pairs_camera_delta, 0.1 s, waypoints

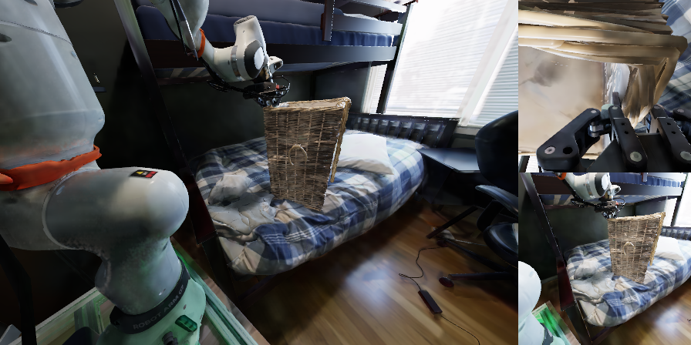R 64 -304 756, 32 48 82, -92 -7 39, 24. Camera 550, -9 -88 -46

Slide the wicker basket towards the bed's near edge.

position x=-9 y=+15 z=-9 rotation rx=+0.1 ry=+0.0 rz=+0.0 grip=-24
